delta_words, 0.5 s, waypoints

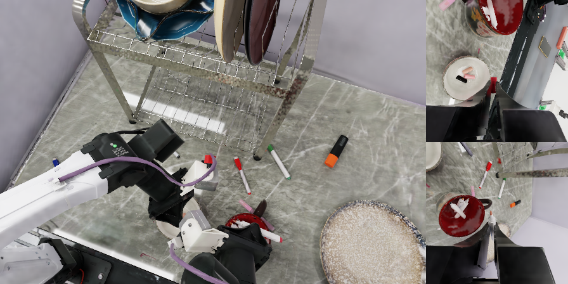R 74 564 25, 4 65 76, 47 -68 56, 11. L -69 621 47, 59 68 -44, 5 -57 -82, 11. Camera 760, 0 94 34, 100 0 0

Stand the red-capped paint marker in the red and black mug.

R left 30 down 7 away 9 tipnear 11 ccw 9 tipleft 27 close 11 L left 18 down 48 away 18 tipaway 19 cw 1 close 11
